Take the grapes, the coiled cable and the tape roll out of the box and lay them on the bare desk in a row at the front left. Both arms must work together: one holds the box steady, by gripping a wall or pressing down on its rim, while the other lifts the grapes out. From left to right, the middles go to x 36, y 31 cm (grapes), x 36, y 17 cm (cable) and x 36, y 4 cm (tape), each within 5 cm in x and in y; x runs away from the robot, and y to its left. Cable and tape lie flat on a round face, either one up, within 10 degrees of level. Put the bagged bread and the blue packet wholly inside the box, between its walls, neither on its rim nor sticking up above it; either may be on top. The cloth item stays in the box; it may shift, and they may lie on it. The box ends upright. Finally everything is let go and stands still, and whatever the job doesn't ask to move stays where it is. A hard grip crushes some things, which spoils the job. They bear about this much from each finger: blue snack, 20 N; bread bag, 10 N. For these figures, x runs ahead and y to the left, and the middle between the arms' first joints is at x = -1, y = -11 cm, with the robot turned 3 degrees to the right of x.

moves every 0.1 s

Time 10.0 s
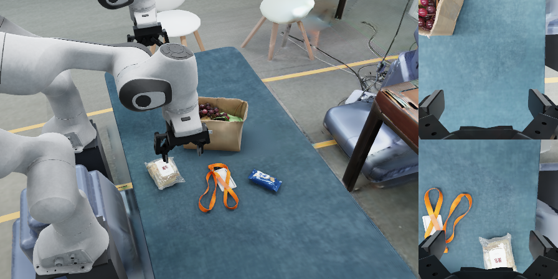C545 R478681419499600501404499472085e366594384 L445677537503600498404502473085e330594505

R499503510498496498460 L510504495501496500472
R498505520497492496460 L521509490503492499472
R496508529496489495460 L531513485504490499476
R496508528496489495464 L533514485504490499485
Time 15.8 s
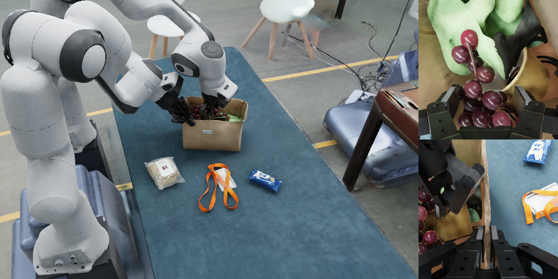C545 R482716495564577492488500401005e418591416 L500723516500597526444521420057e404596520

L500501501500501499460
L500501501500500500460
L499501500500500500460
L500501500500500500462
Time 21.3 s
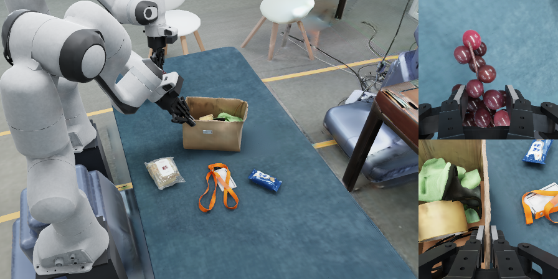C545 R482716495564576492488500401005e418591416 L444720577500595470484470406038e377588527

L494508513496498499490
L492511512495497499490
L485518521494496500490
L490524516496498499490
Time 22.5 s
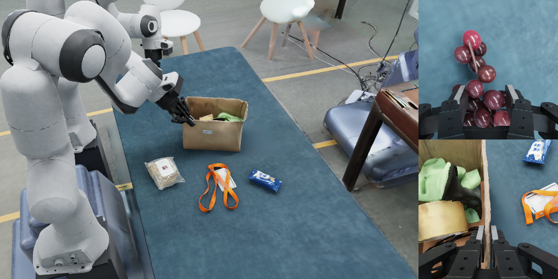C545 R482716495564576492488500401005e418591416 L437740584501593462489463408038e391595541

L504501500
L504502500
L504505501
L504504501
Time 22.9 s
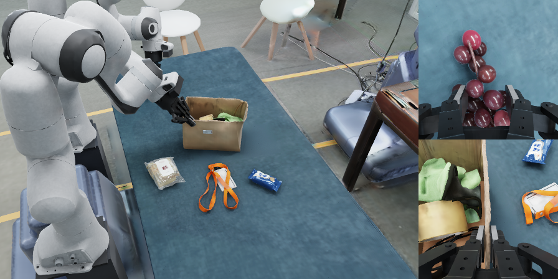C545 R482716495564576492488500401005e418591416 L437742584501593462489463408038e392595542

L504500501
L504497501
L504498500
L504498500
L504498500
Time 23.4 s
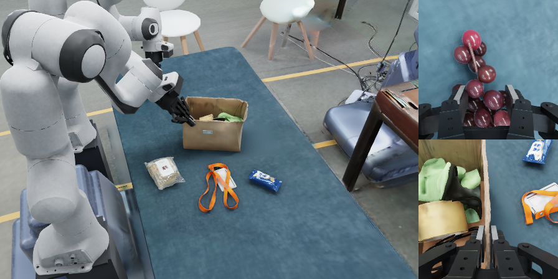C545 R482716495564577492488500401005e418591416 L438742584502593462489463408038e392596542

L503498501
L501498501
hold
hold
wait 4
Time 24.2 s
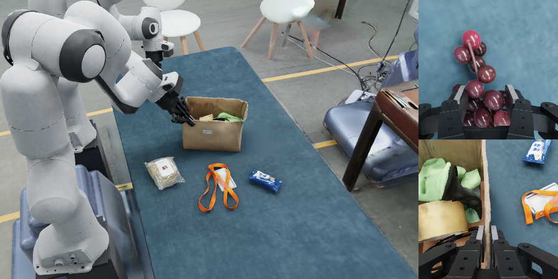C545 R482716495564577492488500401005e418591416 L438742584502593462488463408038e392596542

R500500500500500500529 L500500500500500500532
R500500500500500500529 L500500500500500500532
R500500500500500500527 L500500500500500500532
R501500500500500500518 L500500499500500500524
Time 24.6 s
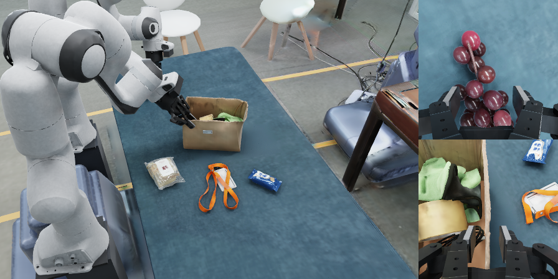C545 R482716495564577492488500401030e418591416 L438742584502593462488463408059e392595542

R501500500500500500509 L500500500500500500516
L500500500500500500507
hold
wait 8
R500493500501500505500 L500489504
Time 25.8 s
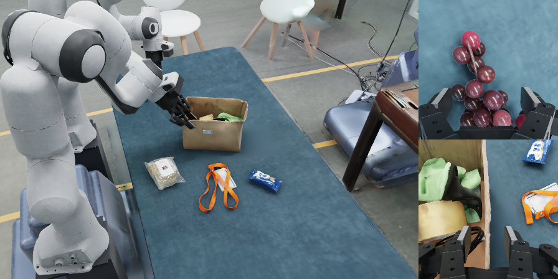C545 R482716495563577492488500401035e417590415 L439741584502593462488463408070e391595541

R500487500501500509500 L499478509
R502475499502500515500 L501464507501502500500
R501471498502501518500 L503460501501503501500
R500475489502500517540 L509467486502505502500
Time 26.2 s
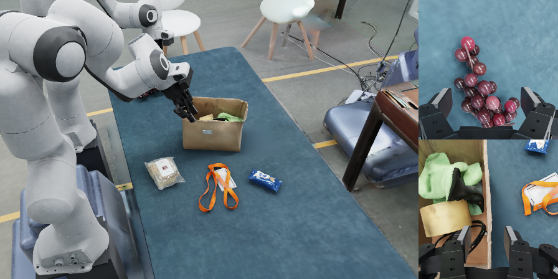C545 R483707495546589495487500401036e409588411 L440727586501593463485464408070e385591536

R501482480501500513540 L513475478502506502500
R499489476501500512540 L514480474503507502500
R498493485501500508537 L507487485502504501500
R502493482501500507528 L506485486502504501500
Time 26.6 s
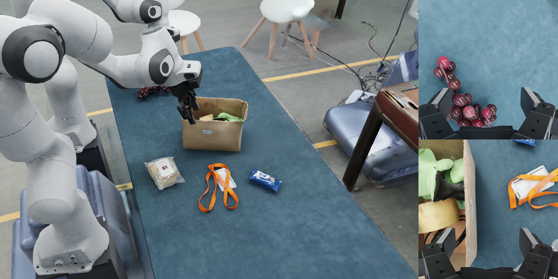C545 R485702487533594496487500401070e401587408 L445719577497594466478466408070e380589529

R503497473501501508519 L508484482502506501500
R508495463502501511510 L514478473503507502500
R505495478501500507500 L509484482502504501500
R508502487501502505500 L506489485502504501500
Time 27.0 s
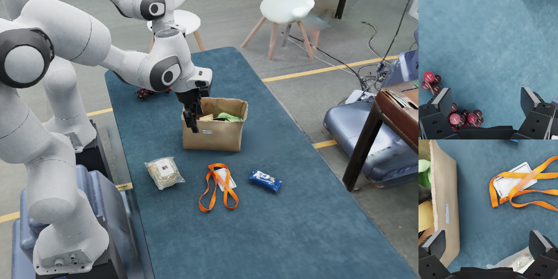C545 R488701476523597497486501401084e398586405 L450712569494595469472469409070e376587525

R517508488501504504500 L509489482502505501500
R529510480501506506500 L517482471503507501500
R521506488501503504500 L511486480502504501500
R517506495501503503500 L508492485502504502460
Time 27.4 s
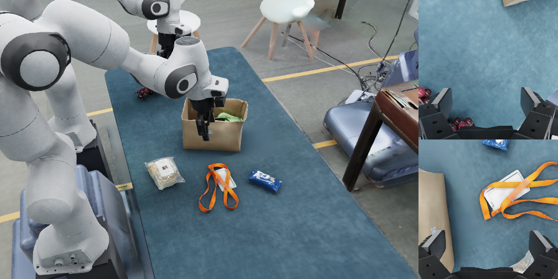C545 R497704470517598498480501402084e407587406 L455707560491596473465471411068e373586520

R519509495501505502500 L511494481502505502460
R531514489501506503500 L520489470503507501460
R524510492500504502500 L513491480502504501468
R519508495500503502500 L509495485501503501477
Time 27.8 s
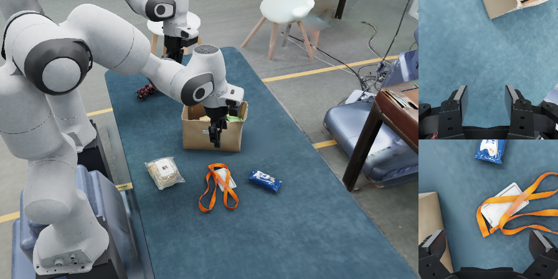C545 R507709467514599498473501404084e417589407 L460704551488596476458473413034e373586519

R520507495501505502500 L513498481502505501486
R531513489501506503500 L522497468503506501495
R523511492500504502500 L515498478502503501500
R519508496500503502500 L512501485501503501500
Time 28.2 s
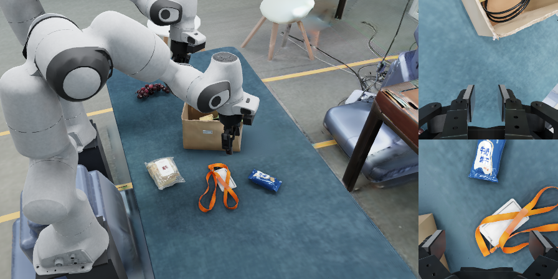C545 R517713463511599498467502406084e427592407 L467702541486597479453475415025e376587517

R520507496501505502500 L514502483501504501500
R532512489501506503500 L522502469503506501500
R523511492501504502500 L516502478502504501500
R519508495500503502500 L513502485502503501500
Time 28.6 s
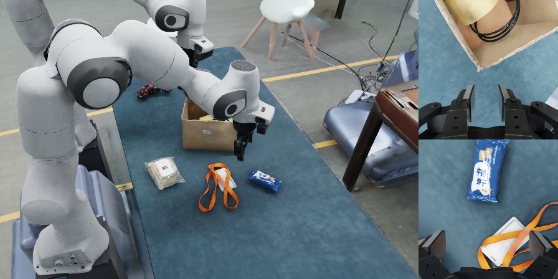C545 R527717460508600499461502408084e436596406 L473703532484597482448476418025e380587517

R520506496500504502500 L515502483502504501500
R532512490501506503500 L522502469503506501500
R523511493501504503500 L515502477502503501500
R514512497500503503500 L512502486501502501500
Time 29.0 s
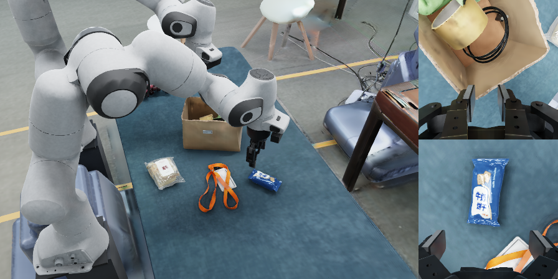C545 R537722456504600499455501411084e445601406 L480704522482597486443478421025e385588517

R510511500500504502500 L512501488501503501500
R515515497501505502500 L516501479502504501500
R514515495501504502500 L513502480502503501500
R509508498500503502500 L508502490
